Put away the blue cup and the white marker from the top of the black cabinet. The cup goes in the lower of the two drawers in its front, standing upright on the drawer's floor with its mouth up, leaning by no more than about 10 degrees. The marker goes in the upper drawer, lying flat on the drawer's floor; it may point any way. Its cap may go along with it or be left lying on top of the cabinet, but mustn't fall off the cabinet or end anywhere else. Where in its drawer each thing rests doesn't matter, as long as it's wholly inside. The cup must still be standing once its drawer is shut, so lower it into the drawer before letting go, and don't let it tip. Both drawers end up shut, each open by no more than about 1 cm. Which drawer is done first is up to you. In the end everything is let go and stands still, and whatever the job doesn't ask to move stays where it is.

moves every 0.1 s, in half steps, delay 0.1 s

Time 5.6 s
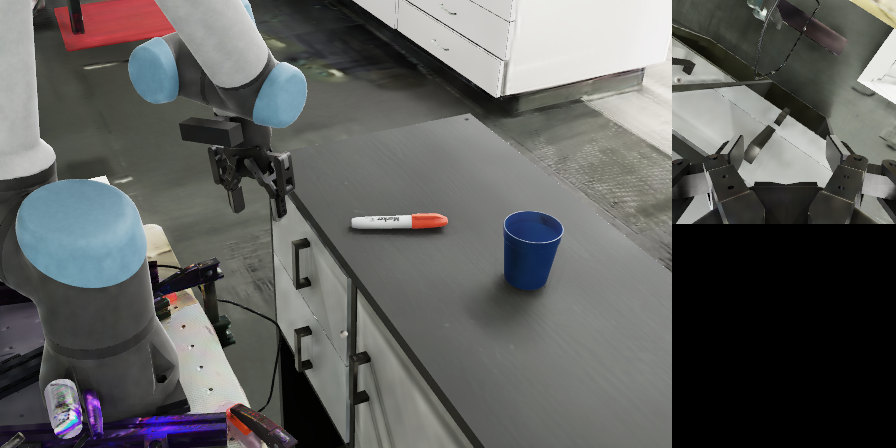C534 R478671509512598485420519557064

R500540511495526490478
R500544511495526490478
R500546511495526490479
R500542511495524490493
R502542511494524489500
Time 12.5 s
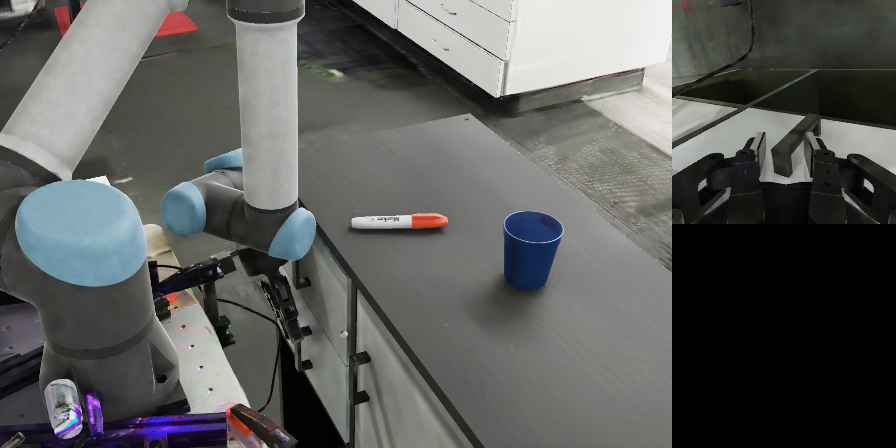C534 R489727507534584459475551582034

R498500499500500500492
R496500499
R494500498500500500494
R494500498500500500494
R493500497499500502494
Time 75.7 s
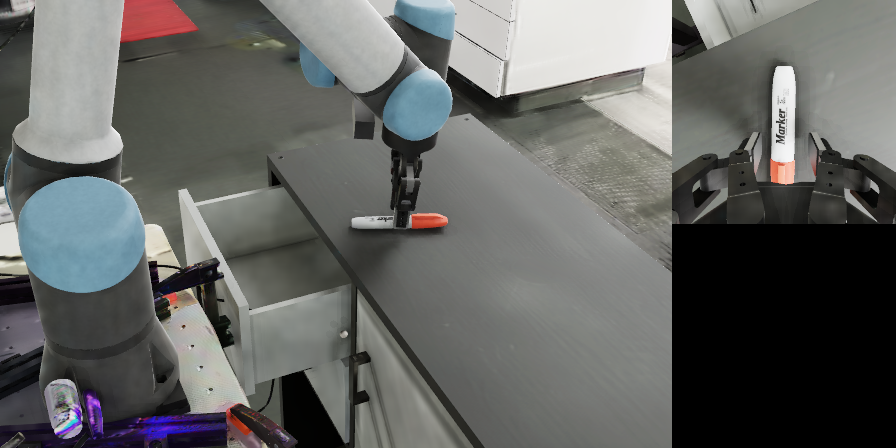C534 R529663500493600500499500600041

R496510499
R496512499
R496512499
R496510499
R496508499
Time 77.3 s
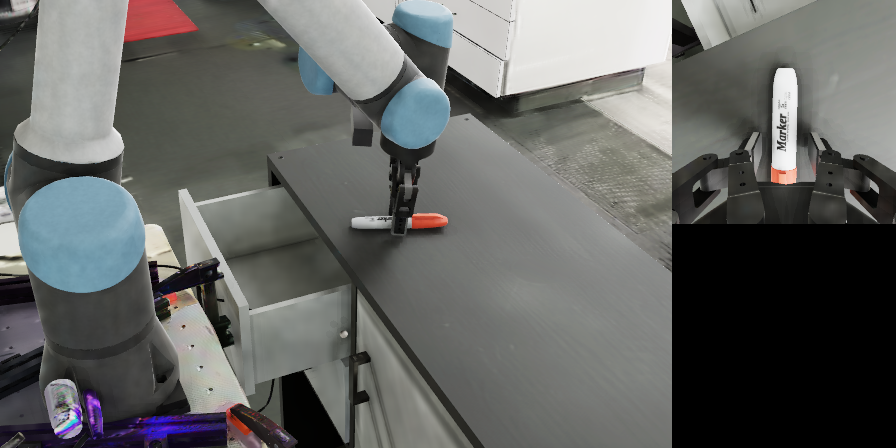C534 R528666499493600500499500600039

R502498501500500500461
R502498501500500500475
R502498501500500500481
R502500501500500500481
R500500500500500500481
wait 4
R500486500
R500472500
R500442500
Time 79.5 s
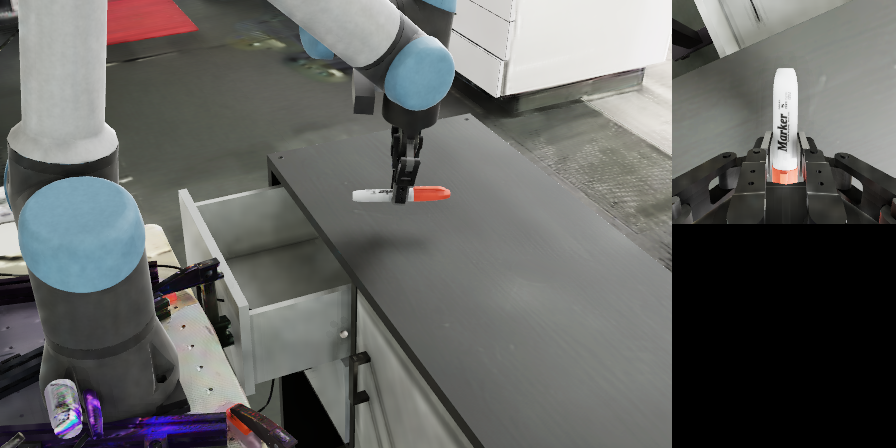C534 R528654499493600500499500600020

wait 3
R495502502
R480502507500506500490
R458502514500514500490
R431504522500524500490
R405504529500534500490
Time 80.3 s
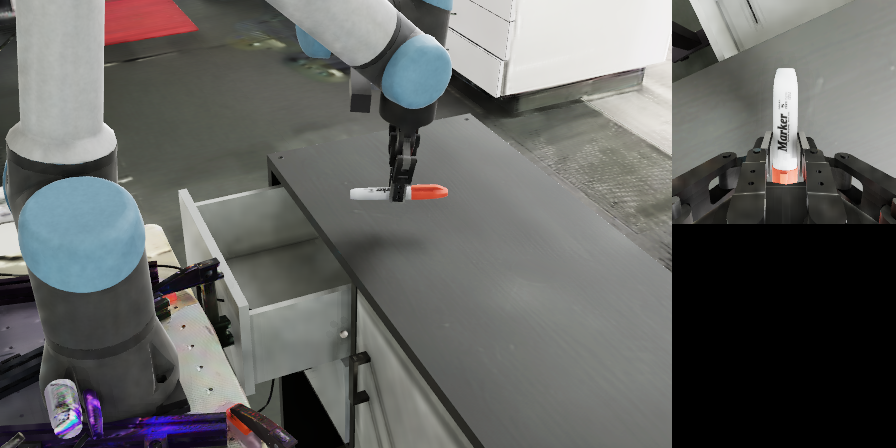C534 R526654500493600500503500600020

R382506533500542500490
R362508534500548500490
R348508531500552500490
R340510525500554500490
R338512518500556500490
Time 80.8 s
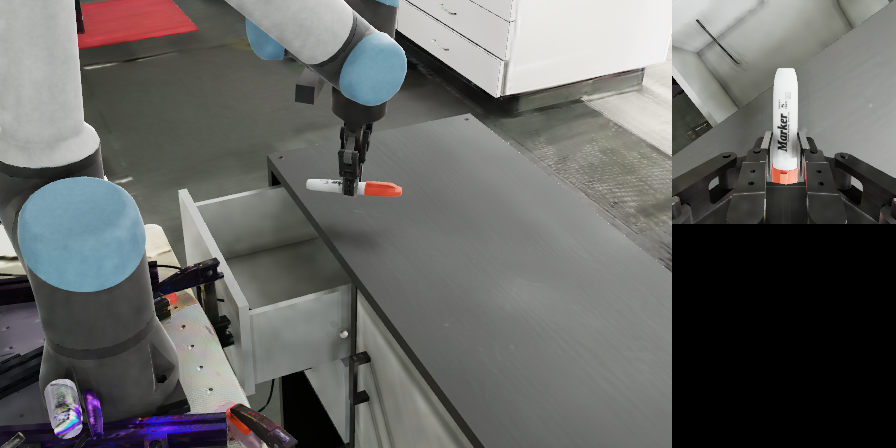C534 R507655505494600502526500597020

R343512512500554500490
R353514507500550500490
R371514501501544503490
R391512498501538503490
R420510496501528503490
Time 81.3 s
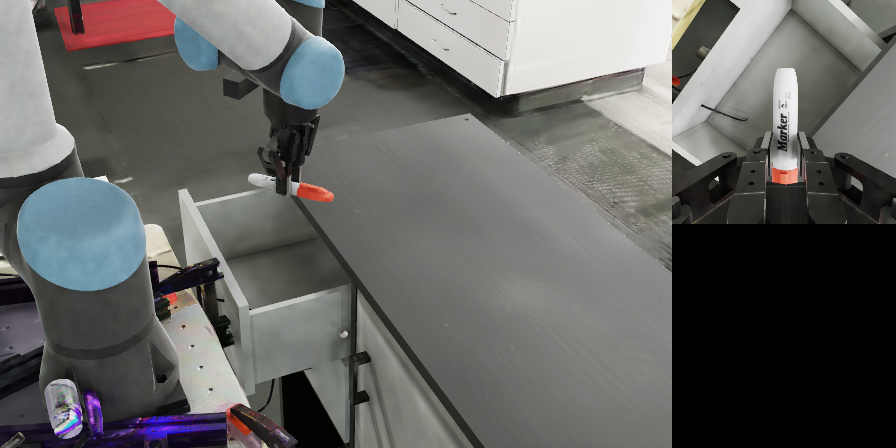C534 R486656507494600503550500586020

R446508496499518502490
R467506496500510500490
R482504497
R490502498
R494502500
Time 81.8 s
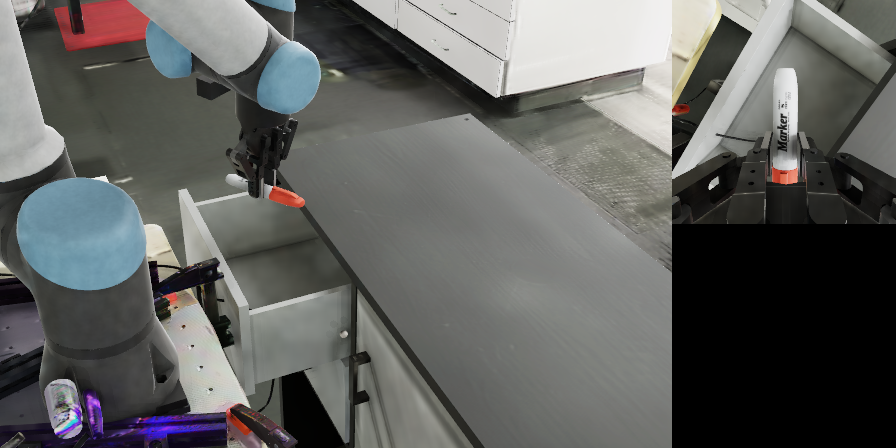C534 R479657507494600504557500582020

R494502498
R496502499
hold
hold
hold
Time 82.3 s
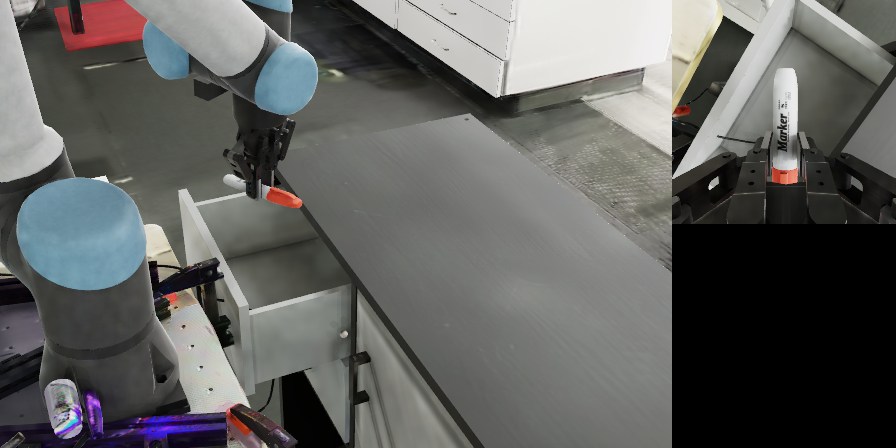C534 R479657506494600504557500582020

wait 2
R500512500
R500524500500496500490
R500536500
R500544500499494502490
R500548500499492502490
R500550500499492502490
R501552498499492502490
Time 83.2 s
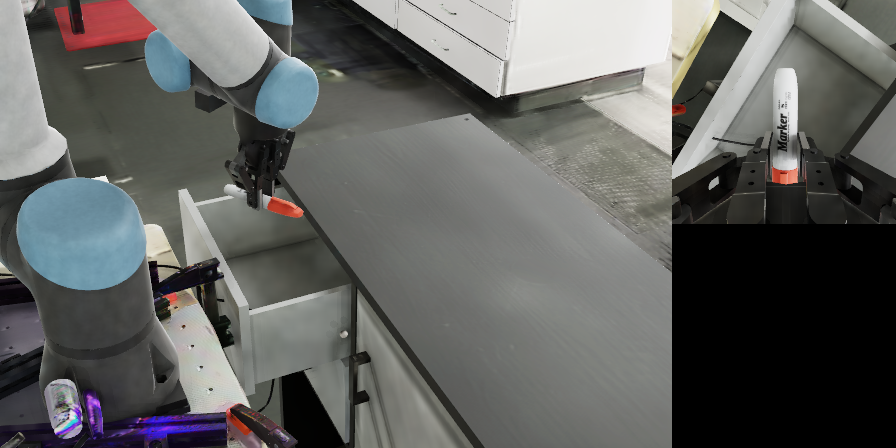C534 R479663507494600504555500584020

R499540497
R499542497500494500490
R498542499500492500490
R500546500500490500490
R500548500500488500490
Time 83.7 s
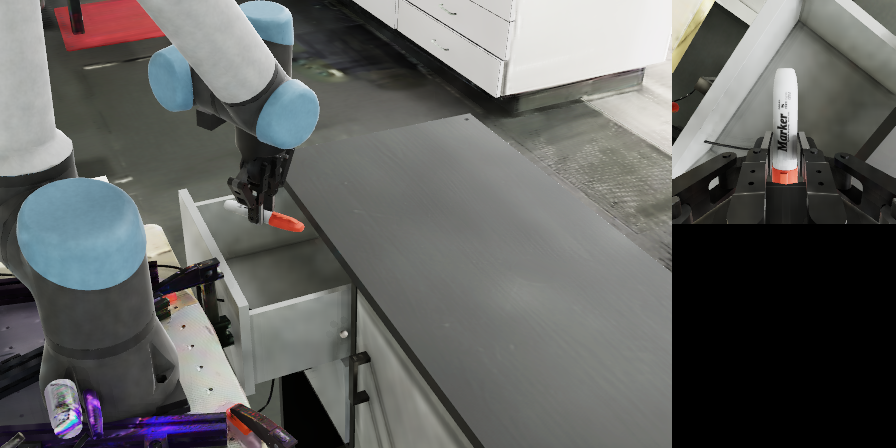C534 R479669506494600504551500586020

R500550500500486500490
R500546500499488502490
R499548497499480502490
R499548497499472502490
R499548497500468500490
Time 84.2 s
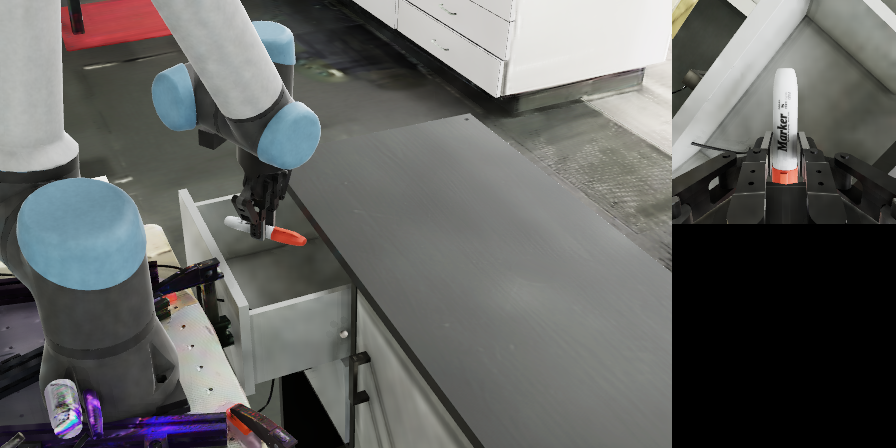C534 R479676507494600503544500590020

R500548500500462500490
R500550500500460500490
R500548500500460500490
R500550500499466502490
R501550498499474502490
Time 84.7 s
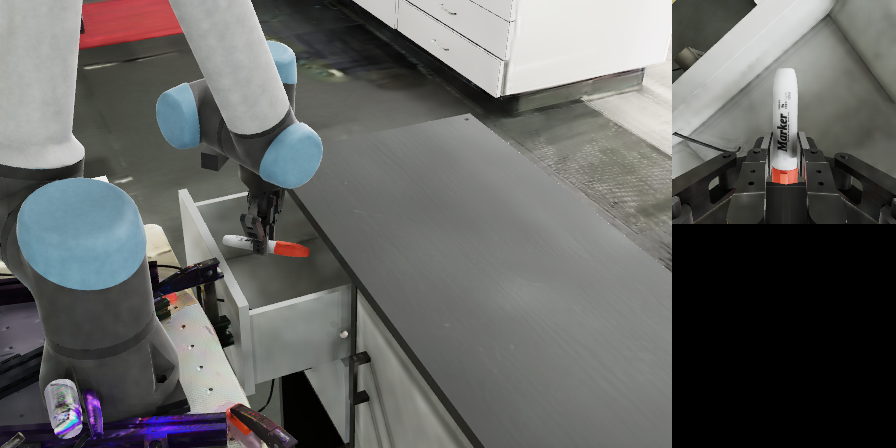C534 R479683507493600502526500597020

R501550498499480502490
R500552500500486500490
R502552501500488500490
R502544501500492500490
R500542500500494500490
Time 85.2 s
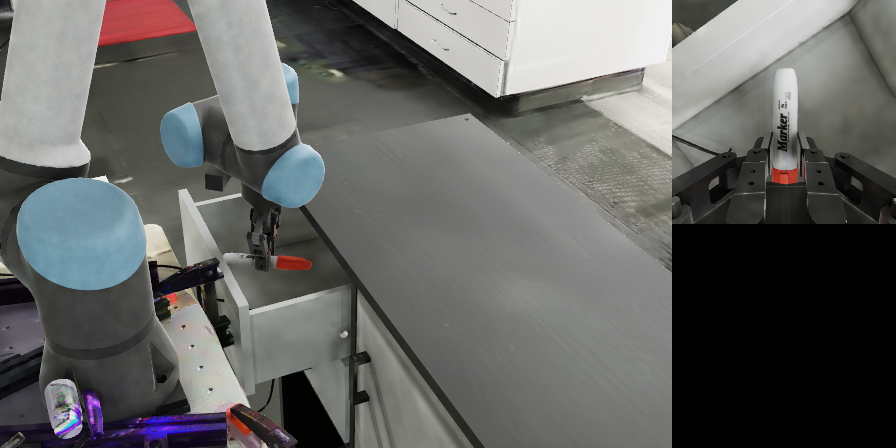C534 R479690507493600501517500599020

R500542500
R500542500
R500542500
R500540500
R502536501
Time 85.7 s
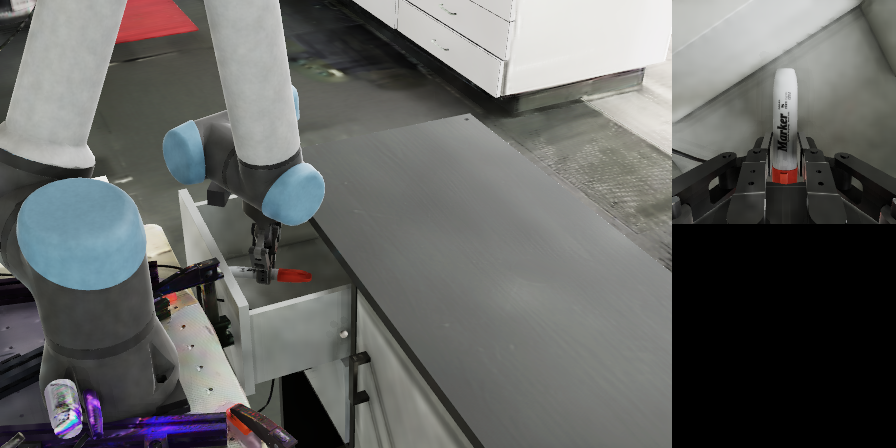C534 R479696506493600501516500599020

R502532501
R502530501
R502528501
R502526501
R502522501
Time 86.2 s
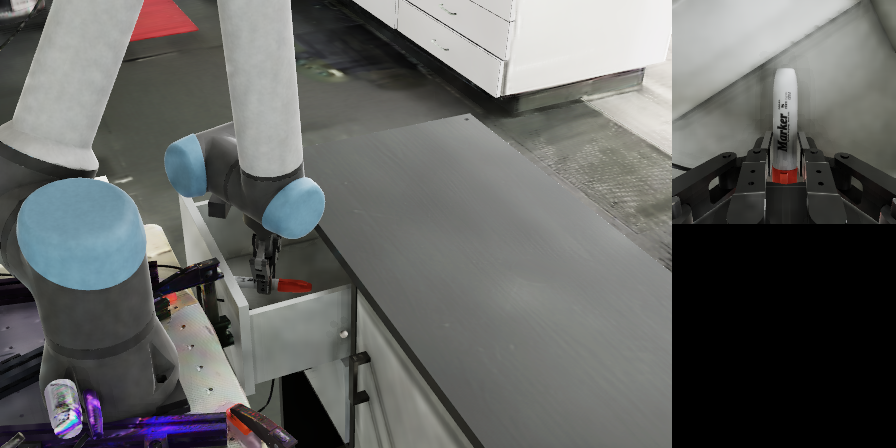C534 R479700506493600501515500599020

R502520501
R502518501
R502516501
R502514501
R502514501
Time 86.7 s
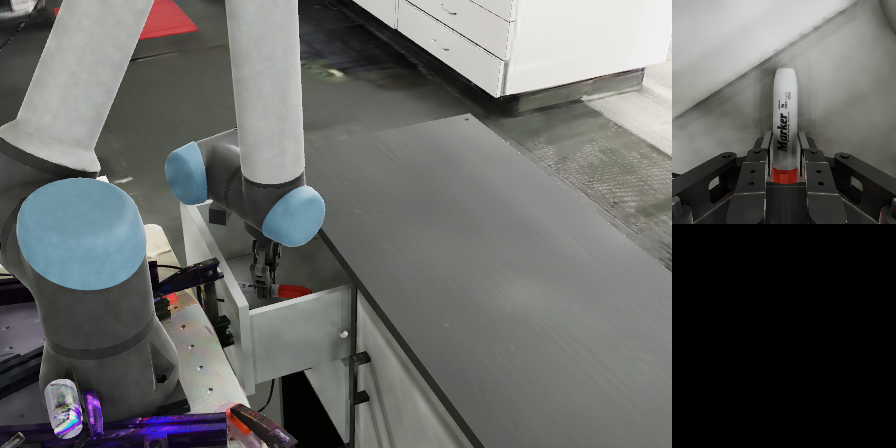C534 R479703506493600501515500599020

R502514501
R502512501
R502512501
R502510501
R502510501
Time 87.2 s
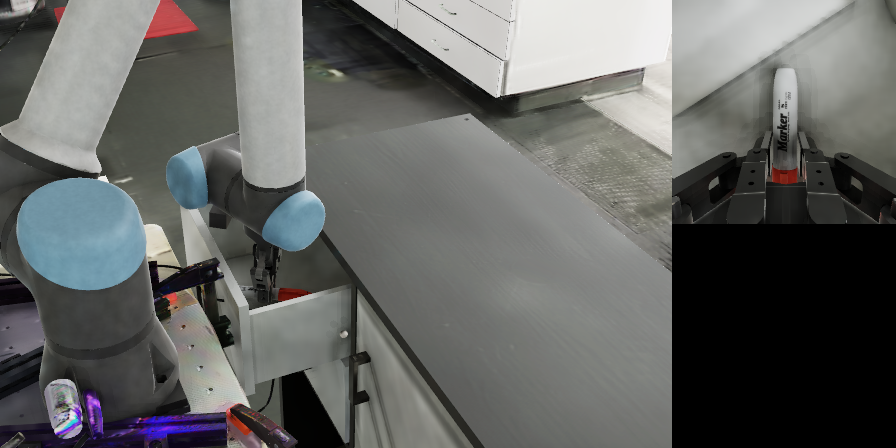C534 R479704506493600501515500599020

R502510501
R502510501
R502510501
R502512501
R502512501
